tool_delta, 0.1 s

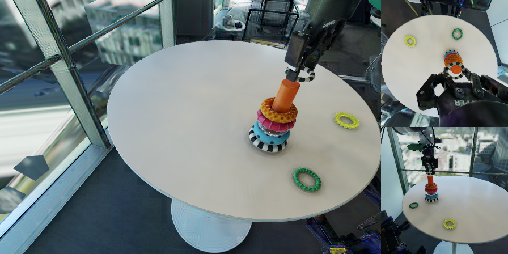R 240 228 389, 1 100 1, -80 1 -59, 60. Camera 449, 1 72 70, 100 -1 0

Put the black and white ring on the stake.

R495509510499499499487
